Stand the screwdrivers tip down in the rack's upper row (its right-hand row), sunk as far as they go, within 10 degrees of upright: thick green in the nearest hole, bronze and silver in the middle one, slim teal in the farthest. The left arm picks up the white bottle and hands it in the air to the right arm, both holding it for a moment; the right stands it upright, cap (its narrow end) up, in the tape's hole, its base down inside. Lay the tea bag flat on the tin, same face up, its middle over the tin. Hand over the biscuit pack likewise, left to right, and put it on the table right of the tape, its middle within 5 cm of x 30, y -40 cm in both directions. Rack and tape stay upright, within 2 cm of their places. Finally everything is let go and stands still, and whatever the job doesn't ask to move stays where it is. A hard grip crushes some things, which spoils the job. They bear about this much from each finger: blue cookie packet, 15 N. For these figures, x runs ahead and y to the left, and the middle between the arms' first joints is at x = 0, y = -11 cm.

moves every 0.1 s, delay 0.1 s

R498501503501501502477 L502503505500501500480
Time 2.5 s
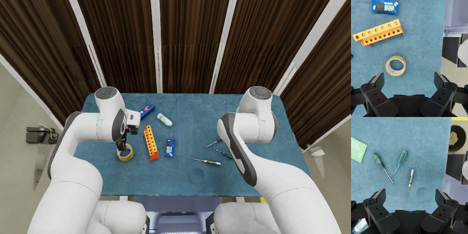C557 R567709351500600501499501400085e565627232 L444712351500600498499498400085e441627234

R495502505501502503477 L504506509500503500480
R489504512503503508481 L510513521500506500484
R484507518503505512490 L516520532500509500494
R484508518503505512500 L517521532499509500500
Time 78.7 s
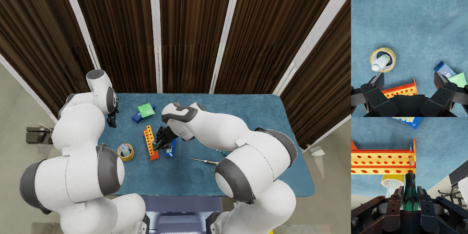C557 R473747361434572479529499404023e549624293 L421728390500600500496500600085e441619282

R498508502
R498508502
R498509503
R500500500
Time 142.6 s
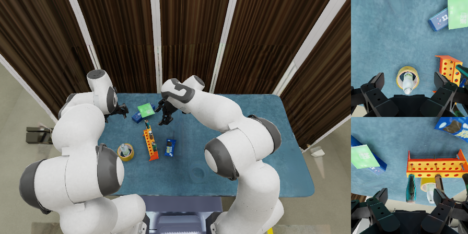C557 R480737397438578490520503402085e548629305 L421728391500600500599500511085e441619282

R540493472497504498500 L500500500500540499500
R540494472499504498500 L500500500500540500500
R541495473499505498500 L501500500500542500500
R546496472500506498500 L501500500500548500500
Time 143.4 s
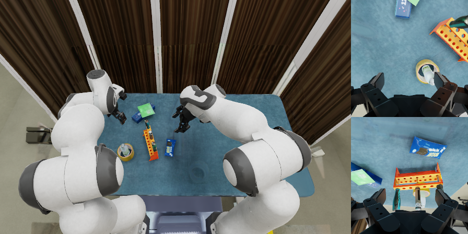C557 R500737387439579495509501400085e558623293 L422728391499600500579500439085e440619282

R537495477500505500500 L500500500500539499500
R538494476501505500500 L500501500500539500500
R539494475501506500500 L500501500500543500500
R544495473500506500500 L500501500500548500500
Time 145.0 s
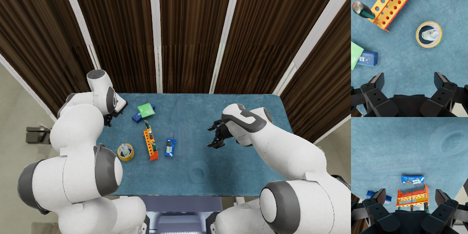C557 R544737367440579511483501401085e574619264 L422728390499600500443500418085e440619282

R532495476500505502500e503504467 L500500500500522499500
R532494475500505503500e501505467 L504500499500516499500
R533494473499504503500 L507500499500511499500
R537494471499504503500 L510500498500508499500
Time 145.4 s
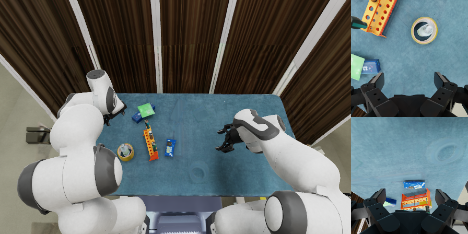C557 R556738362440579517475502403085e575620257 L422728390499600500430500429085e440619282

R528494475499503503500 L509500498500506499500
R529494475499503503500 L520499495500509499500
R531494474499504503500 L532498492500513499500
R526494476499503503500 L533498491500513499500
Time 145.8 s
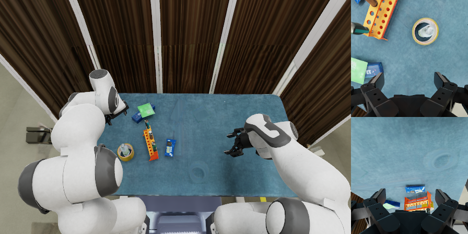C557 R567738357441579520470501405085e574621252 L426729391499600500426500433085e440619282

R520494480499502504500 L540497488500514499500
R512494483500501504500 L543495485500516499500
R508495485499500503500 L547494483500517499500
R504496487499499503500 L536493484501513499500
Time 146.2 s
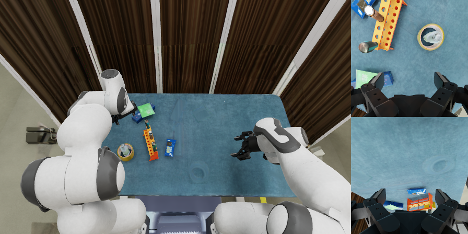C557 R573737354441578523466501406085e574621249 L439729390499600499416498445085e442619280

R501496489499498503500 L538494483501514499500
R499495490499498503500 L539494483501515498500
R498495491499498502500 L545495482500517498500
R498495491499498502500 L536495484500513498500
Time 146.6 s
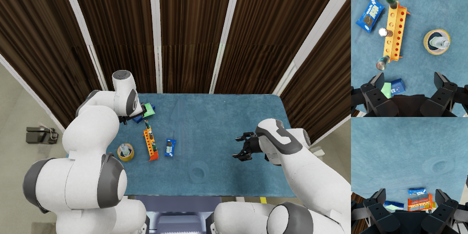C557 R574737354441578523465501406085e574622248 L449728388498600500411498455085e443619279

R498495491499498502500 L538495484500513498500
R498496493 L539496484500515498500
R499497495 L545496483500517497500
R499498497 L536496484500513497500
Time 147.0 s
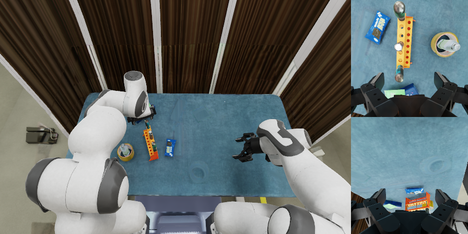C557 R574736352440577521467501405085e574622246 L461728386498600500405498467085e445619277

L538496484500513498500
Re495499504 L538496484500514498500
Re495498505 L544497484500517498500e499499493
L535496486500513498500e498499493
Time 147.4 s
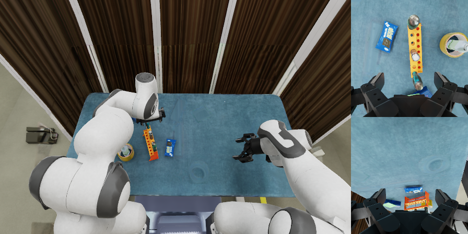C557 R574736351439577521468500405085e573622245 L472728384498600500402498480085e446619277

R499501503 L537497487500514498500
R498501503 L537498489500515498500
R498501503 L540499491500517498500
R499501503 L543508492500519498500
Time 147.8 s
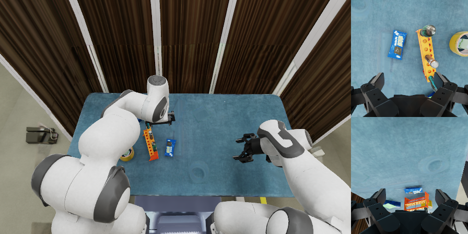C557 R573736351440577521468500405085e573622245 L484727380498600500400498493085e447619277

R500501502 L544517493499519498500
R501502502 L532517496499515498500
R501502501 L521529500500511498500
R501502501 L512537503500509498500
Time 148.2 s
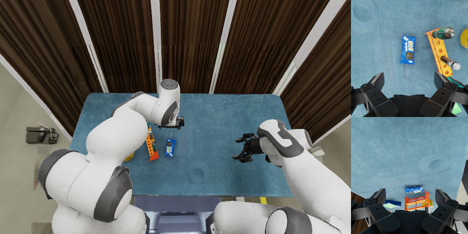C557 R573736351439577521467499406085e572622246 L494733378499600499400499508085e448620281

R501501501 L506535503501507498500
R502500502 L502541501500506499500
R502499502 L500541500501504499500
R502499502 L499539500501504499500
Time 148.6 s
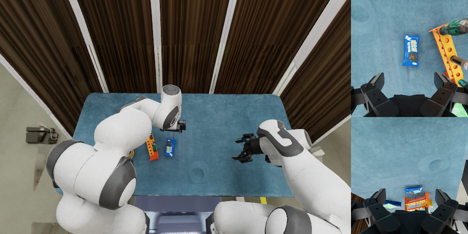C557 R573736351439577521467499406085e572622246 L495744378499600499401499511085e450621287

R502499502 L499530500501503499500
R502499502 L498525500
L497520501
L496518501
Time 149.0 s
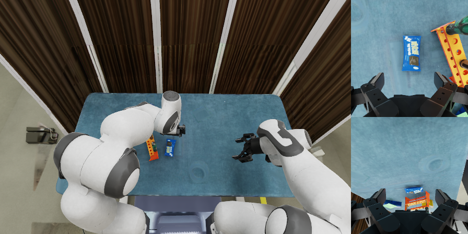C557 R573736351439577521467500406085e572622246 L495751378499600498401500512085e451622292

L495517501
Re496499504 L495515501
Re495499504 L494513502
L494512502
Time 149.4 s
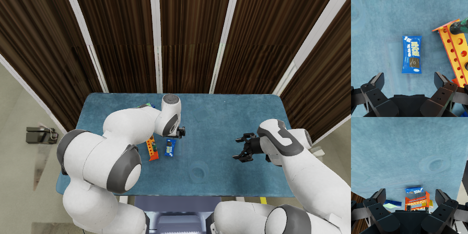C557 R574736352440577521467500406085e572622247 L495755378500600498401500513085e451623294

L494512502
L494512502
R498499499 L495509501
R498499499 L496506501
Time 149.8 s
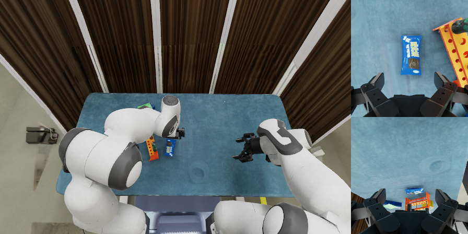C557 R574736352440577521467500406085e571622247 L494757378500600498401500513085e452623296

R498499499 L496504502
L496502502
L496502502
L496502501
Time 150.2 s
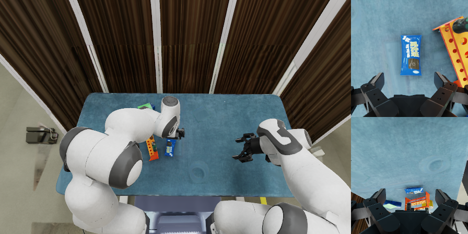C557 R573736352440577521467500406085e571622247 L494758378500600499401500513085e452624297

L497501500
hold
hold
hold
